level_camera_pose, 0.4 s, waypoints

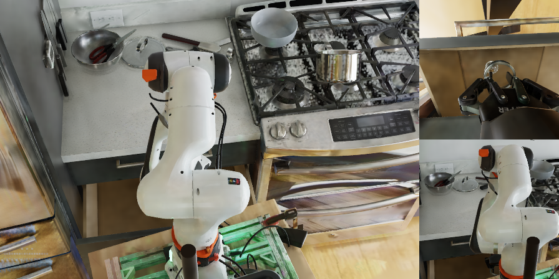R -73 1593 970, 0 100 -3, -100 -1 -10, 45. Camera 1381, 0 78 62, 100 0 0
R482898493500600497400499490045

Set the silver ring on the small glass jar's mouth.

R483914494500600500400500490075
